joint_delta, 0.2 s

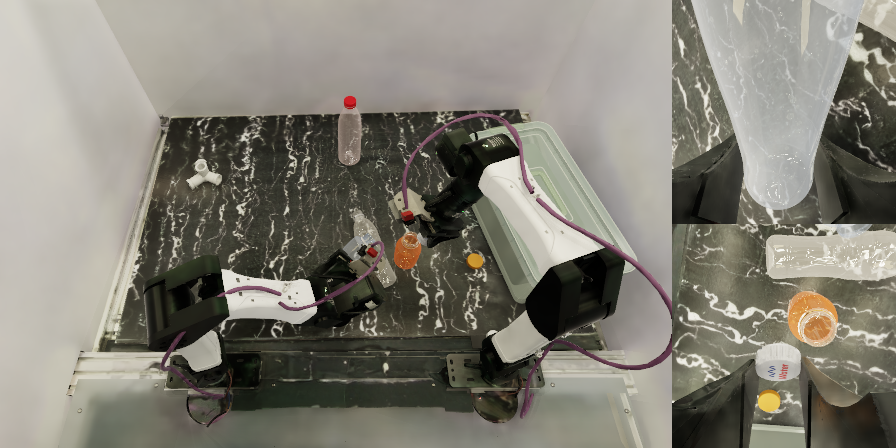R joints 20 90 86 -85 -33 -89, 234 -153 193, -17 51 -84, 94 33 1, 30. L joints -73 94 47 -13 -50 -12, 215 47 62, 83 -6 -55, -42 -72 -55, 45. Camera -171 19 944, 50 2 -86, 0 -100 -2

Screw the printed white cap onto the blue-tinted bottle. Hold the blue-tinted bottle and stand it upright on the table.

R498532546485432449470 L472530475616398552455
